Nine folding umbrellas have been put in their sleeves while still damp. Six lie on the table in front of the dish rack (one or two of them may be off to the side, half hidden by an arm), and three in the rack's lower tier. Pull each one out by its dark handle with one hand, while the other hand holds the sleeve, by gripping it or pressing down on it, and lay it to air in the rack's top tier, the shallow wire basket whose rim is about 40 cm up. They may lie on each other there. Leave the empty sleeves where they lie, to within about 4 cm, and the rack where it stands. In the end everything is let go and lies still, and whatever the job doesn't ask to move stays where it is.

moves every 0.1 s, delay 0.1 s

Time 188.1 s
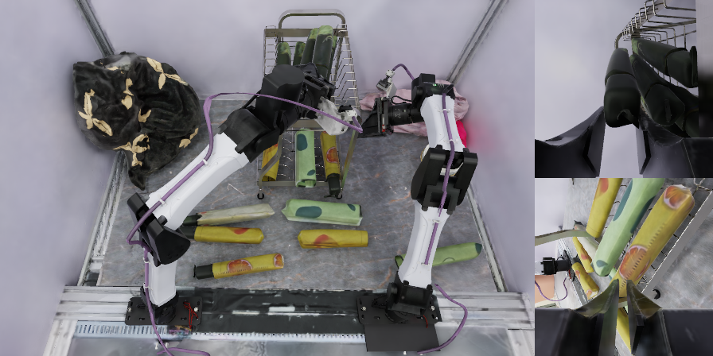C559 R561698406413544521549579536007 L524632398560521577487598484029

L505473502507502491490
L504479501506501493490
L502486501504501495490
L501492501503500497490
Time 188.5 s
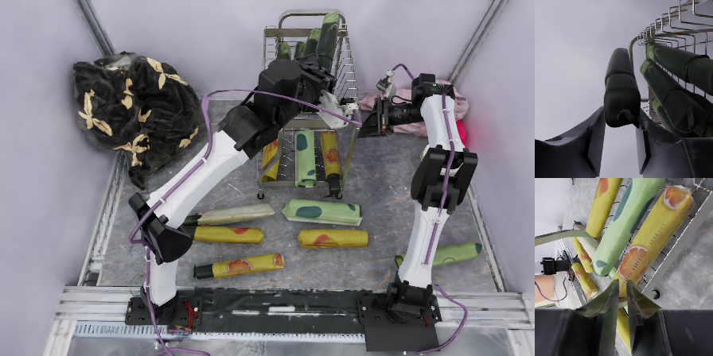C559 R561698406413544521549579536007 L526627399563513576493599488029

L500496500
L500498500
hold
L499503500
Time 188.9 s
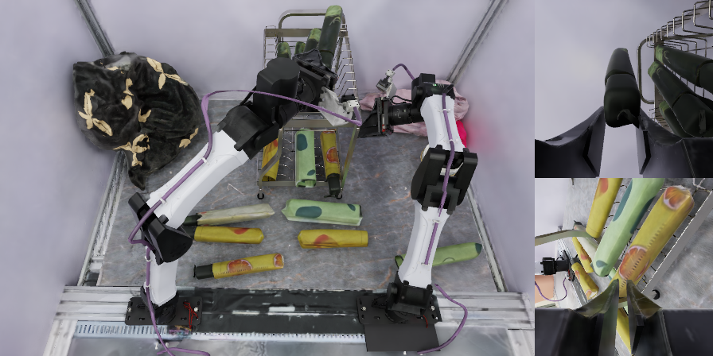C559 R561698406413544521549579536007 L526624399564509576496600491029

L500504500
L499504500
L499504500
L500504500
L500504500
L500504500
L500504500
L500504500
L500504500
L500504500
L500504500
L500503500
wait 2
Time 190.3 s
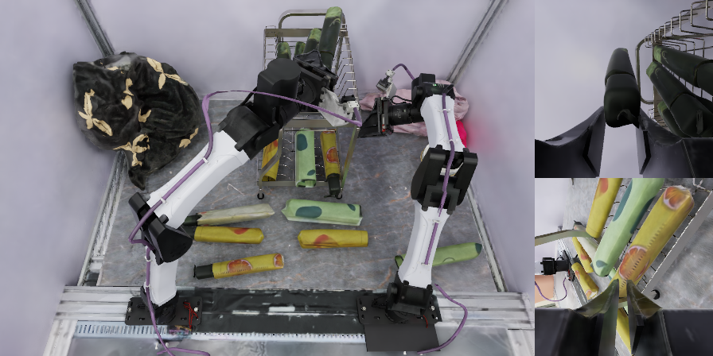C559 R561698406413544521549579536007 L526625399564510576496599490029

hold
L502502507496502497490
L505504514493504494490
L506505518488504488490
L507505519485504483490
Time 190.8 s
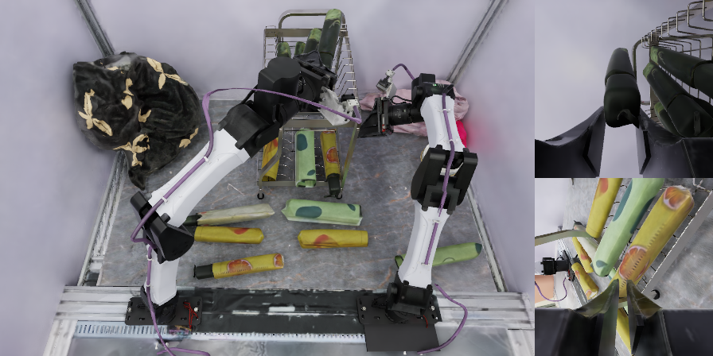C559 R561698406413544521549579536007 L526626401564512576497599487029

L506506509483502479490
L505503500483500476490
L505499494484498473490
L504498494485497472490
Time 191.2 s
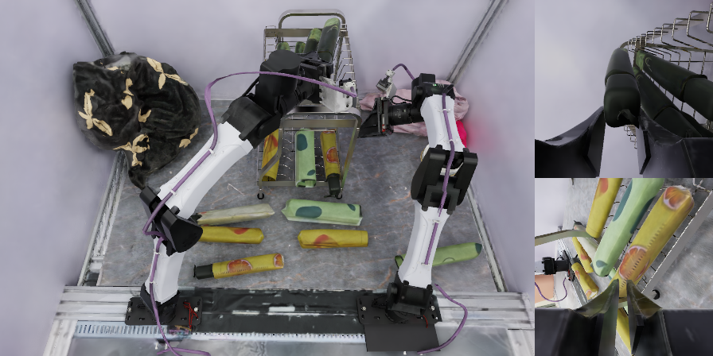C559 R561698406413544521549579536007 L527631406565513575513595472029

L503496493486495471490
L499492491486493470490
L498495489484492471490
L499498488483492472490
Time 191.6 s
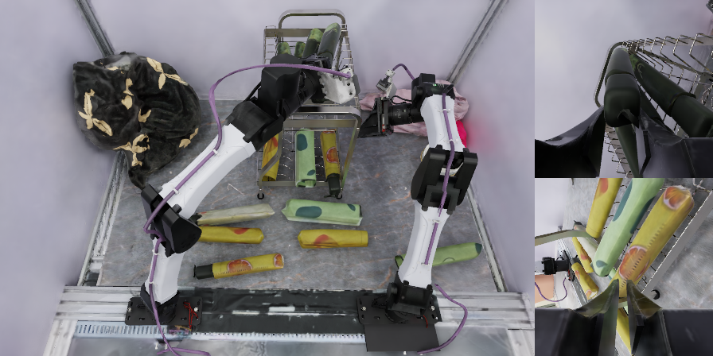C559 R561698406413544521549579536007 L528632407562507578537586463029

L501501486484491472490
L504504485484491473490
L506506484485490473490
L507507484486489473490
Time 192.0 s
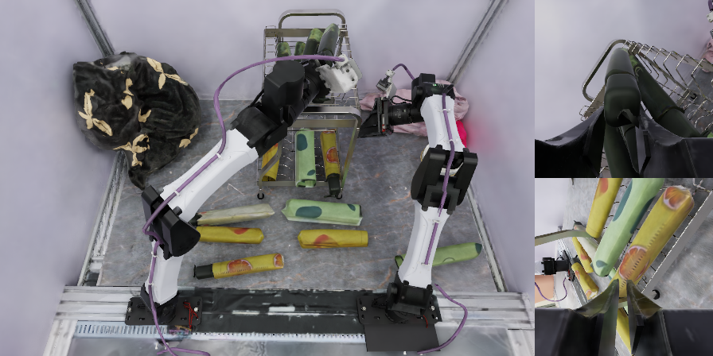C559 R561698406413544521549579536007 L528631405554500584560569461029

L508510485487488473490
L508511486488488473490
L508512487488488473490
L508513489488488475490
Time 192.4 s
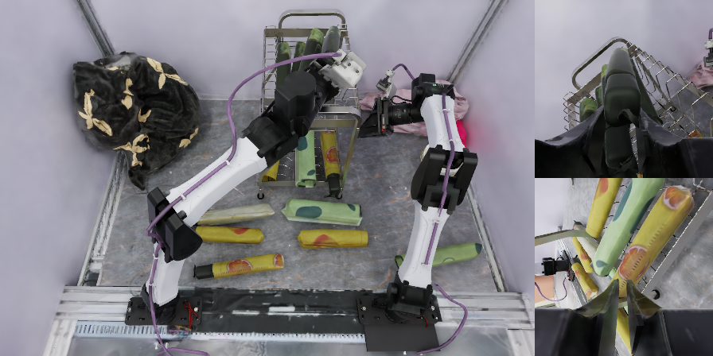C559 R561698406413544521549579536007 L530631402543494590580549465029

L507514493490491481490
L508516496490491482490
L509517498490491483490
L511518499490492485490
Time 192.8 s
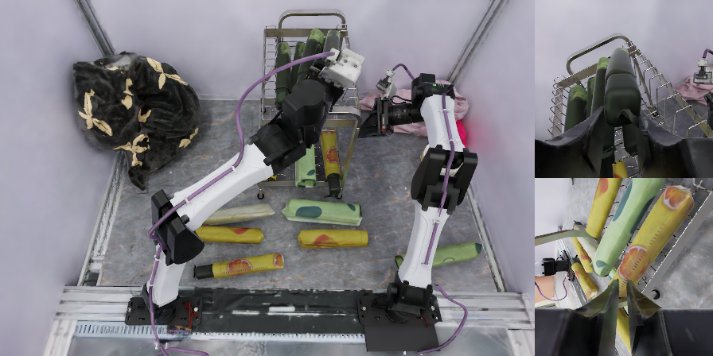C559 R561698406413544521549579536007 L531631398533491594591529471029

L512518498490492486490
L512519497489493487490
L511519497491495492490
L510520498492498497490
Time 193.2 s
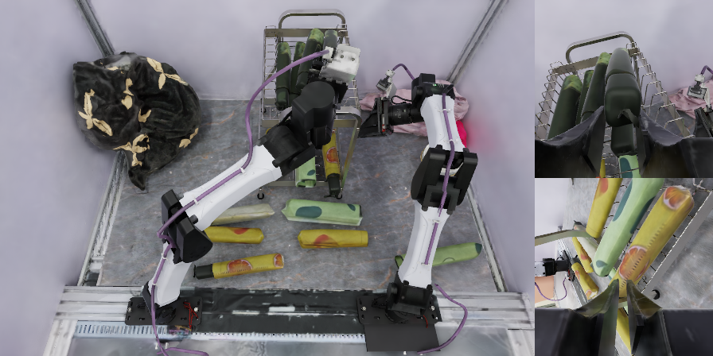C559 R561698406413544521549579536007 L532630398522490597597512480029

L509520498493501501490
L510520498494502503490
L510520498494502504490
L510520498494502504490
